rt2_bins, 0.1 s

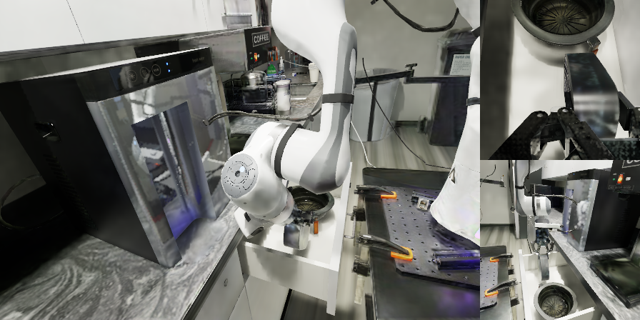R 375 45 161, -12 -60 -79, -99 12 7, 45. Camera 278 533 626, 38 -80 -46, -92 -36 -14

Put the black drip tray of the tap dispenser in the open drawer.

0 128 128 126 128 128 128 241
